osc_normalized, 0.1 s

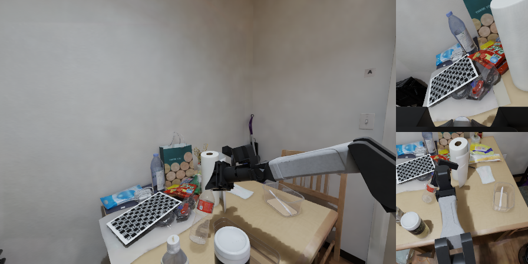R 615 66 206, 91 20 -35, -1 -87 -49, 25. Camera 164 455 525, 79 -60 -14, -61 -79 -4

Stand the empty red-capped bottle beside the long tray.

[-0.058, 0.061, 0.021, -0.094, -0.039, 0.060, 1.00]
